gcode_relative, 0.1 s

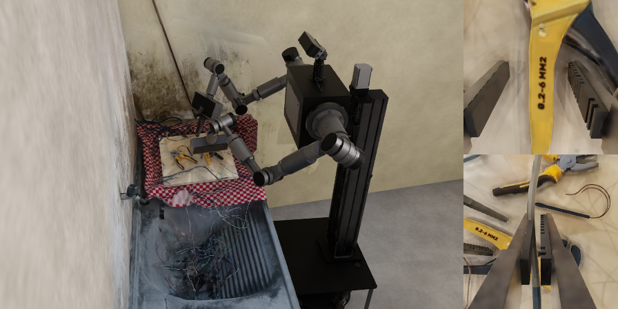R 471 -170 138, 35 23 -91, 54 -84 -1, 5. L 435 -119 48, 9 -56 -82, -99 -15 0, 41. Camera 497 1559 1202, -9 -82 -56, -99 10 0

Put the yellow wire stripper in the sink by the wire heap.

T1 G91 G1 X0.0 Y0.0 Z0.0 A0.0 B0.0 C0.0 S0.0
T2 G91 G1 X0.2 Y-0.3 Z0.4 A0.0 B-0.2 C0.0 S0.0
